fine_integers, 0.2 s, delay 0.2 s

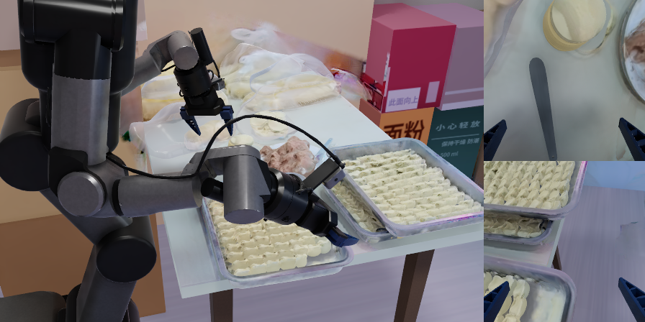R 427 -319 153, 77 21 -60, 23 -97 -5, 101. L 300 249 107, 31 10 -94, 77 -62 19, 101. Camera 27 -1058 769, 23 84 -50, 96 -26 0
42701,-31895,15285,-26690,-2780,-13281,10100,29987,24885,10712,27339,13535,5091,10100

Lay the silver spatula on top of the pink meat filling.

42701,-31895,15285,-26690,-2780,-13281,10100,27825,21598,10808,28023,11622,3348,10100
